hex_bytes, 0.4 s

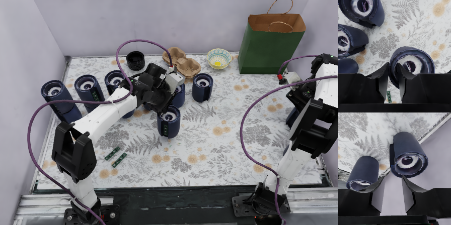R 498 807 511, -1 100 8, 74 -5 67, 35. L -40 790 524, 42 82 39, 69 -1 -73, 19. Camera 952, -2 84 54, 100 3 0

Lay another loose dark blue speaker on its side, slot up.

8008008008008008009DC9376797068C087670BFFF
